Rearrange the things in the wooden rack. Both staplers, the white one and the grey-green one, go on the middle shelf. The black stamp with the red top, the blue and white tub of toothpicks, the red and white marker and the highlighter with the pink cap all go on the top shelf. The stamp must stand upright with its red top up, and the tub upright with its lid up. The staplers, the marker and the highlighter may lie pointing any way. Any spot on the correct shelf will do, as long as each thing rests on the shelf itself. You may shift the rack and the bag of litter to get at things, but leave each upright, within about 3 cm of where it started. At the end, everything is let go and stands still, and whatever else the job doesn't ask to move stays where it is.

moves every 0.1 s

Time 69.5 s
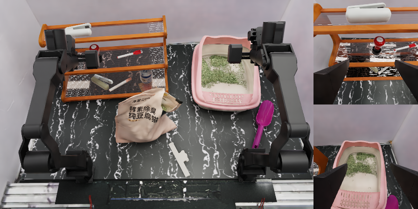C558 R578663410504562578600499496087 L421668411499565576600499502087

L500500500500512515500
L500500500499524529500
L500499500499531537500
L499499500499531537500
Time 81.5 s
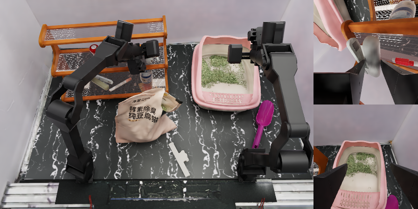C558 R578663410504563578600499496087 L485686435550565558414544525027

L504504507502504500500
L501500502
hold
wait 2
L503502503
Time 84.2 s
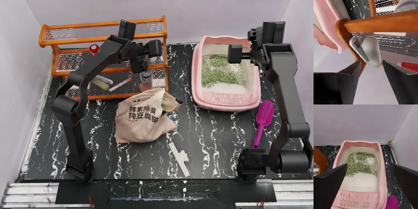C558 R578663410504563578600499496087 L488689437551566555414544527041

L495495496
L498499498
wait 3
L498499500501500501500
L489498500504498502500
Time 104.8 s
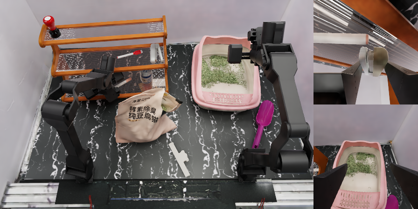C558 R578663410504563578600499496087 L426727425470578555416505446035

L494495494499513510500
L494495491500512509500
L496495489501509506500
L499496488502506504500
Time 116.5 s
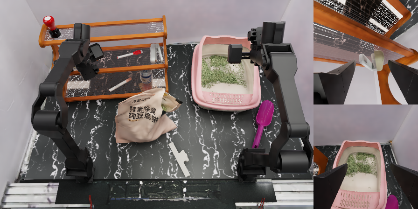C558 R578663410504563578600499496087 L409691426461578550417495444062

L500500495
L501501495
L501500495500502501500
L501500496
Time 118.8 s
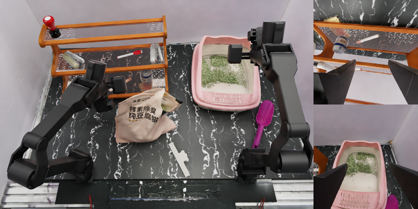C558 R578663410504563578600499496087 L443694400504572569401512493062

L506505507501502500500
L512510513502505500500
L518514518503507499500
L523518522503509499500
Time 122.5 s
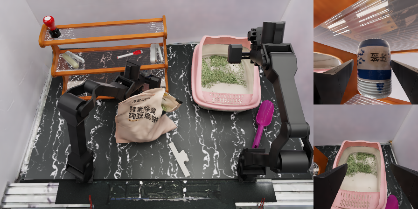C558 R578663410504563578600499496087 L481721435533554577408501539065

L500500500500500500490
L500499500500500500490
L500500501500500500490
L500499500500500500490
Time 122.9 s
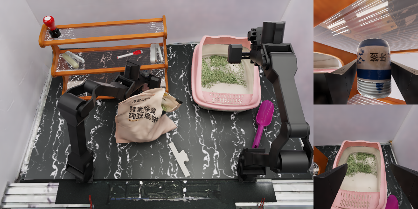C558 R578663410504563578600499496087 L481721435533554577408501539055

L500499500500500500495
L500500500500500500495
L500496498501500497495
L499493496501500495505
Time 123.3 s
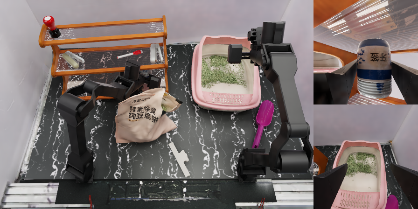C558 R578663410504563578600499496087 L480720434533554578408502538054

L497493492501500492500
L496495489502500491500
L495498487501499494500
L496498487501499497500
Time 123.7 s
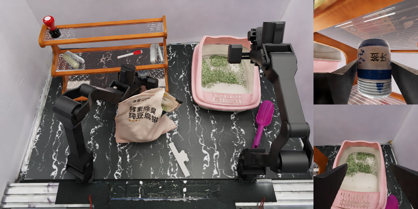C558 R578663410504563578600499496087 L479718430538549579408510538054

L495498487
L494499487499500501500
L494500487
L493500487498501502500
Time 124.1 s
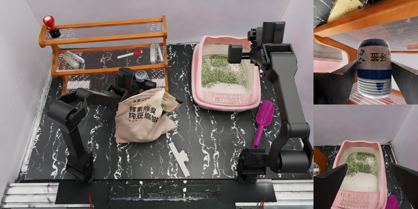C558 R578663410504563578600499496087 L477718425537550578408510538054

L492500488497501503500
L491499489497500503500
L489500490498499503500
L487500492498498504500
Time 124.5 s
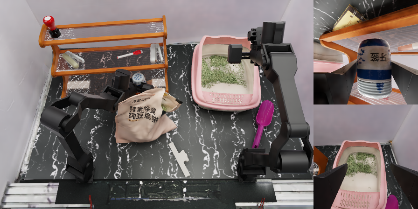C558 R578663410504563578600499496087 L473718421535554577408508537054

L487499495499498503500
L487500496500498503500
L486500495501501502500
L487499494501503501500
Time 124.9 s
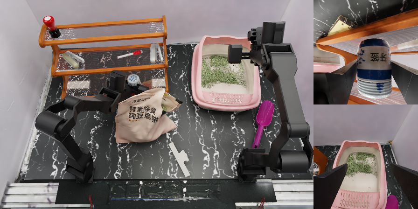C558 R578663410504563578600499496087 L468718419533555577407504536054

L492499496
L494499496
L492499495499500500500
L492499495
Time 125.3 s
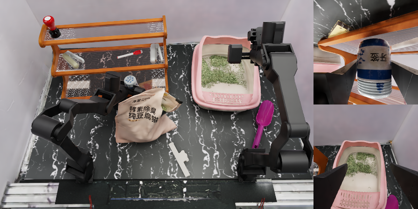C558 R578663410504563578600499496087 L465717417534555576408504538054

L493500495
L494500496499500499500
L494500496
L494499496499500499500
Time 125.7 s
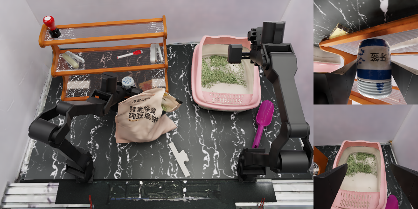C558 R578663410504563578600499496087 L462717415535556576408506538054

L495499496
L496499496499500499500
L496499497
L496499497
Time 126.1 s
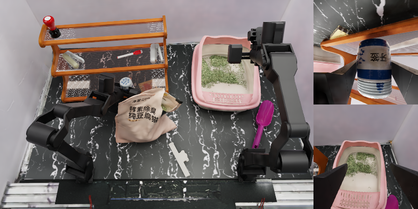C558 R578663410504563578600499496087 L461717414535556575408507538054

L497500497499500500500
L496499497
L497499497499500499500
L497499497
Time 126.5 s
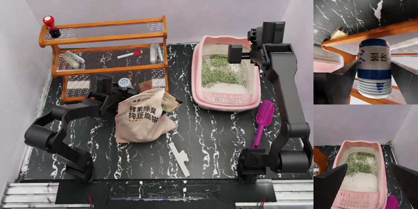C558 R578663410504563578600499496087 L459716413535557575408508537054

L496500497
L496499497499499500500
L497500496
L497499497
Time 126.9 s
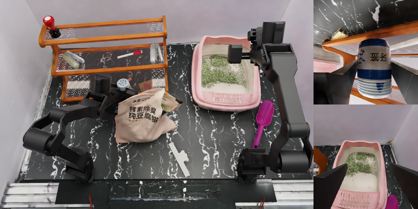C558 R578663410504563578600499496087 L458716412535557574407509537054

L497499498500500499500
L498500498
hold
hold
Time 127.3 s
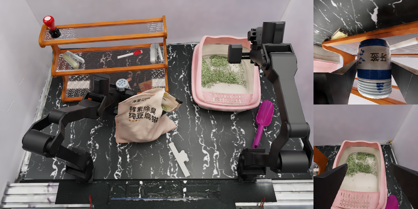C558 R578663410504563578600499496087 L457716411535557574407509537054

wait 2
L500498500
L498494500499498500500
L496489500499496500500
L494482498499494501500
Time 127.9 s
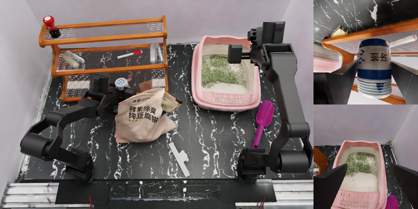C558 R578663410504563578600499496087 L456713411532558575406509533054

L491476496499492501500
L488472493499490501500
L486468490499489500500
L483465486499488500500
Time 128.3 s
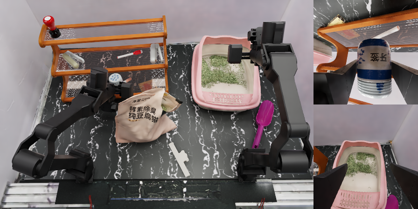C558 R578663410504563578600499496087 L451701408521559578402508520054

L480464482499487501500
L478464477500487501500
L476465473500488501500
L475466471501488501500
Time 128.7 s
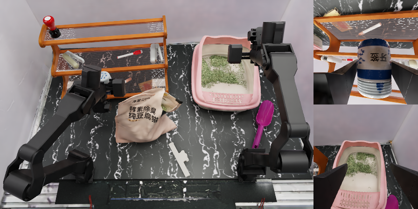C558 R578663410504563578600499496087 L443688400508560580400507505054

L475470470501489501500
L475474470501490501500
L477478472501491500500
L480483476501493500500
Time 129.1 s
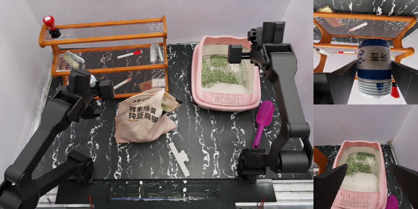C558 R578663410504563578600499496087 L432677387495559581401506490054

L485488482501495500500
L491493489501497500500
L497497495
hold
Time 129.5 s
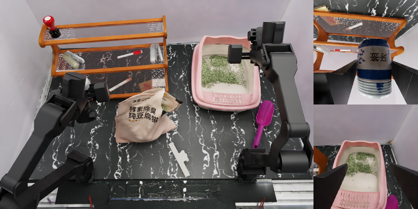C558 R578663410504563578600499496087 L429674383492558581401505486054

hold
hold
hold
L499497502
L499490509500498500500
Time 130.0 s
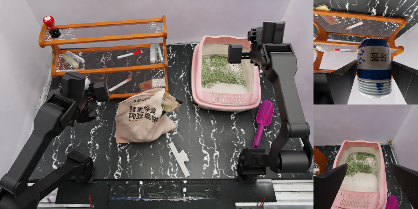C558 R578663410504563578600499496087 L429673383491558581401506485054

L499481517501497500500
L499472526501496501500
L496467535501495501500
L494465543501494501500
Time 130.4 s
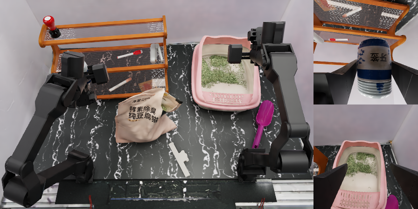C558 R578663410504563578600499496087 L428664392487557581402505480054

L491467549501493502500
L488469555501493502500
L484473557501493502500
L480479557501493501500
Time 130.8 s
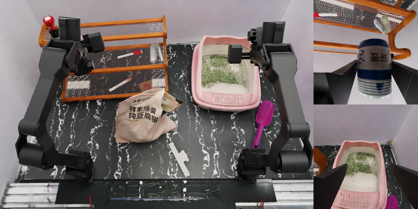C558 R578663410504563578600499496087 L423651414477555580404503471054

L479485554501494501500
L479490549501495501500
L479495541500495502500
L483497531500497501500
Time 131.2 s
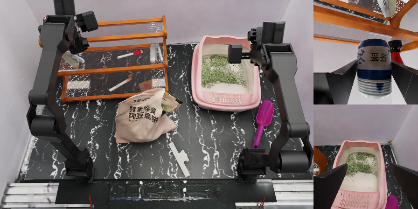C558 R578663410504563578600499496087 L413647435469554578407501463054

L490499519
L496500507
L500500501
hold
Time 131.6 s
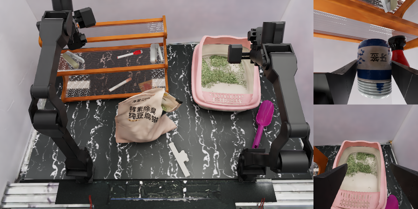C558 R578663410504563578600499496087 L411647438469554578407502462054

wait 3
L500503503
L500506505
L499507504500499500500
L500505504
L500505503
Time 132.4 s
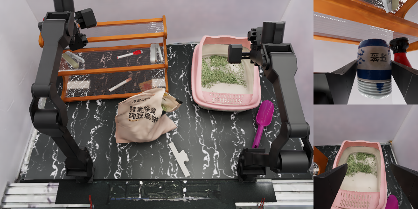C558 R578663410504563578600499496087 L411650440468554578408501462054

L500504503
L500505503
L501502502
L501503502
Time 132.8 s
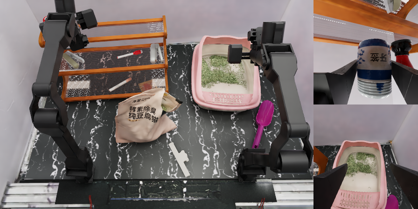C558 R578663410504563578600499496087 L411651441468554578408501462054

L500504502
L500504502
L500505502
L500505502
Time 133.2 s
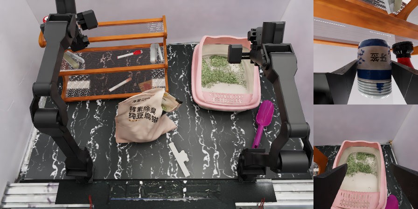C558 R578663410504563578600499496087 L411652442468554578408501462054

L500505501
L500505500
L501505500
L501504500
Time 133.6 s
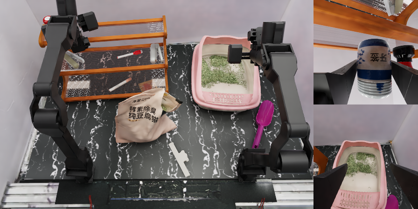C558 R578663410504563578600499496087 L411654442468555578408501462054

L500502500500500500528
L500501500500500501528
L500500500500500500518
hold
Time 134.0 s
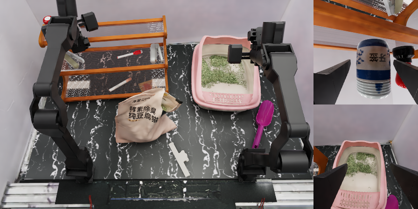C558 R578663410504563578600499496087 L411655442468554578408501461082

hold
hold
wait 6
L503500495500501499500
L509501482500501495500
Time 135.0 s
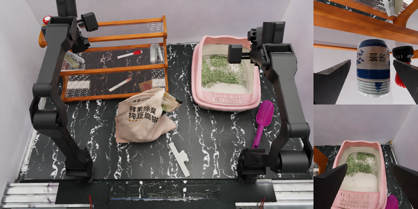C558 R578663410504563578600499496087 L412655440469555578408502462081

L517503465500502489500
L523507451500503485500
L525512443500503483500
L523517441499503482500
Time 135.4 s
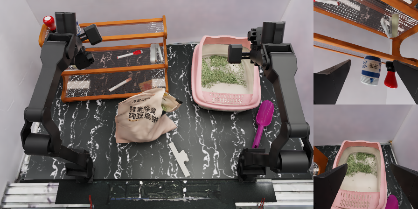C558 R578663410504563578600499496087 L421657420483559579409521465081

L520520445498502483500
L516518456498502487500
L509512472498501492500
L503506489499500496500
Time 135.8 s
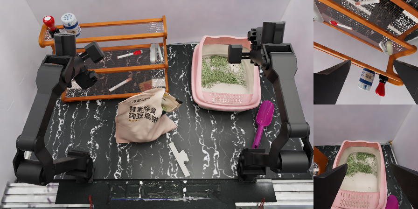C558 R578663410504563578600499496087 L426663406494563578412534466081

L501502497
hold
hold
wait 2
L500500500501487482500
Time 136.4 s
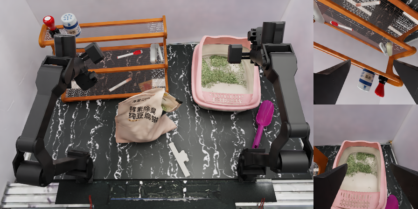C558 R578663410504563578600499496087 L427663405495563578413535466081

L500500501502473464500
L500500500503466455500
L499500500503466455500
L499500500502467455500
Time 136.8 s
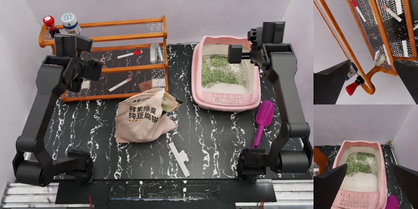C558 R578663410504563578600499496087 L427664405496563578473574439081

L500500500503466455500
L500500500503466455500
L500500500503466455500
L499499500503466455500
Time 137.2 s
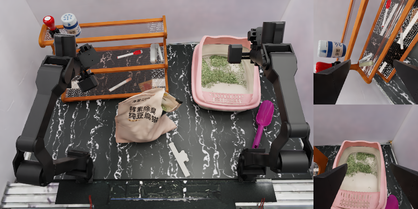C558 R578663410504563578600499496087 L427664404496562578549569448081

L500500500503467455500
L500500500502466454500
L501500500502466454500
L500500500503466454500
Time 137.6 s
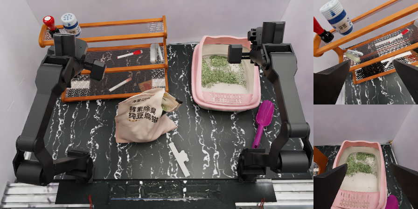C558 R578663410504563578600499496087 L428664404497562579594529481081

L500500500503466455500
L500500500503466455500
L500499500503466455500
L500500500502467455500
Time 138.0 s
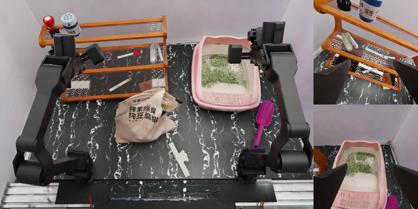C558 R578663410504563578600499496087 L428663405496561579591469528081

L500500500503467455500
L499500500503466455500
L500500500502466455500
L500499500502466455500
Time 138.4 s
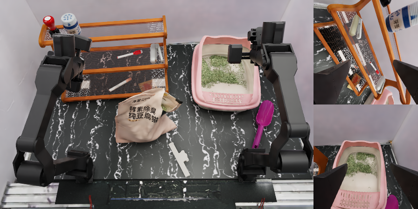C558 R578663410504563578600499496087 L428663405495561579525424560081

L500500500503466455500
L500500501503466455500
L500501500502466455500
L500500500502480473500
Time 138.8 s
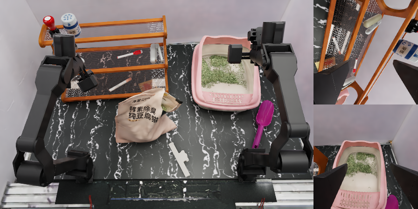C558 R578663410504563578600499496087 L427663405494561579451429552081

L500500500501493491500
hold
hold
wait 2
L504503504499501497500
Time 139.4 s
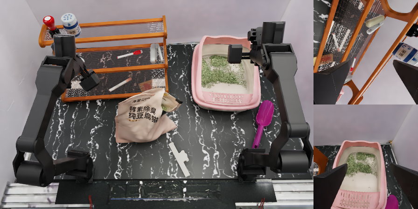C558 R578663410504563578600499496087 L428663405494561579448431550081

L513512512498501489500
L526525521495501479500
L536537526491502470500
L541541526488501466500
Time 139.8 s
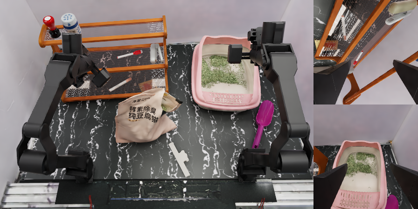C558 R578663410504563578600499496087 L438674414515567573431455556081

L541542522485501465500
L537538517485500468500
L529532510487500474500
L519519505491500484500
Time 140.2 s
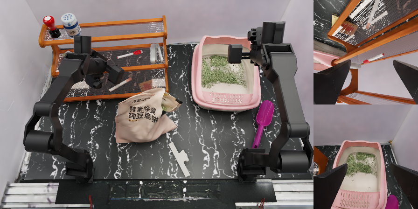C558 R578663410504563578600499496087 L452688419542568561420496559081

L508508502496500494500
L502501500
hold
hold
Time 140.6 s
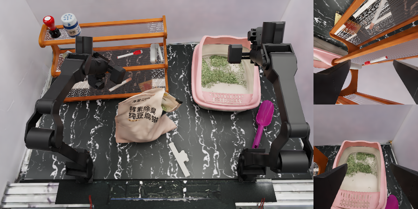C558 R578663410504563578600499496087 L453689420543568559419500559081

hold
L501501505499500499494
L502502511499500499494
L503501514499500499488
L503501515499500499488
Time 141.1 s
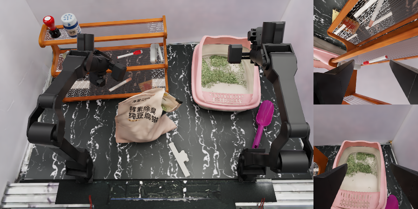C558 R578663410504563578600499496087 L454690424544568559420501559062

L502501515499500500488
L502501514499500500488
L503500514500500501488
L503500514501500502496
